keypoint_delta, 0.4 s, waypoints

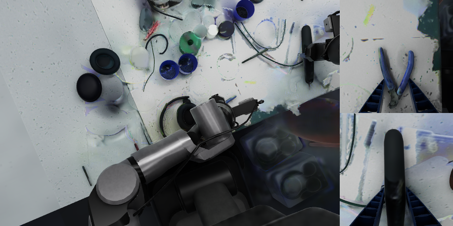R 559 827 199, -1 99 17, 100 0 9, 37. L 245 829 -2, 37 91 16, 39 0 -92, 42. Camera 843, 7 100 -1, 100 -7 0

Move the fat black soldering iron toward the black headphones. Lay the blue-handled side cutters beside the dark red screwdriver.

R500500500537500503463500497 L499499500484499540517499462
